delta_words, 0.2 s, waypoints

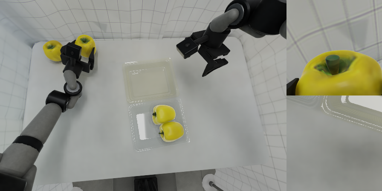R 209 438 217, -7 95 -31, -43 25 87, 89. L -205 534 326, 21 16 96, 94 25 -24, 71. Camera 621, 6 97 23, 100 -6 0

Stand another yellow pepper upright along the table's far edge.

R right 0 open 1 L left 20 down 6 near 6 tipaway 1 ccw 3 tipright 1 close 5
